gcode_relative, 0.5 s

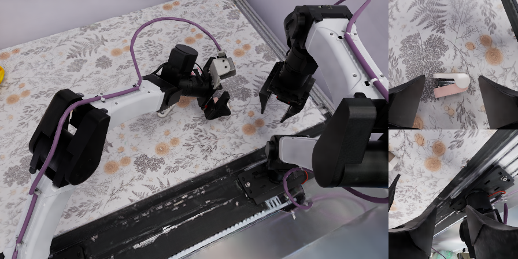R 116 -339 130, 2 -1 -100, -81 -59 -1, 49. L 250 -275 50, -18 -88 -44, -98 20 1, 89. Camera -124 -12 690, 43 -19 -88, -41 -91 0

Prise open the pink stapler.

T1 G91 G1 X0.0 Y0.0 Z0.0 A0.0 B0.0 C0.0 S49.8
T2 G91 G1 X-0.6 Y-2.3 Z-13.4 A0.0 B0.0 C0.0 S89.5
